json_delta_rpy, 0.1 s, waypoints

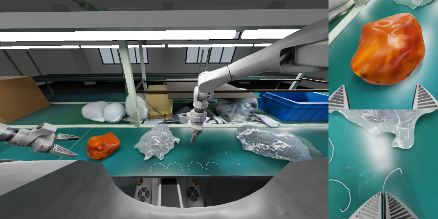R 186 -165 87, -1 0 -100, 96 -27 -1, 3. L 146 582 98, 41 -41 -82, -85 -50 -18, 119. Base. Camera -245 25 580, 87 0 -49, 0 -100 -1

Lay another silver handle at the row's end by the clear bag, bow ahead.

{"right": {"position": {"x": -1.0, "y": 17.7, "z": 26.1}, "rotation": {"roll": 0.1, "pitch": 0.0, "yaw": 3.9}, "grip": 0.00}, "left": {"position": {"x": 0.3, "y": 0.0, "z": -0.3}, "rotation": {"roll": 0.1, "pitch": -0.3, "yaw": 0.3}}, "base": {"forward": 0.0, "left": 0.0, "turn_left": -0.1}}
